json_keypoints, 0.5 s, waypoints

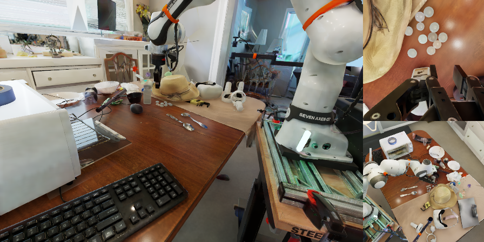R 651 -230 122, 4 -7 -100, -27 96 -8, 29. Camera 248 651 356, 25 -87 -42, -95 -31 8
{"arm": {"points": [645.9, -221.3, 241.1, 657.4, -253.7, 123.6, 644.3, -206.8, 119.6]}}

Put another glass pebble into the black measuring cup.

{"arm": {"points": [604.5, -257.3, 166.1, 607.5, -281.8, 46.1, 601.5, -233.1, 46.0]}}
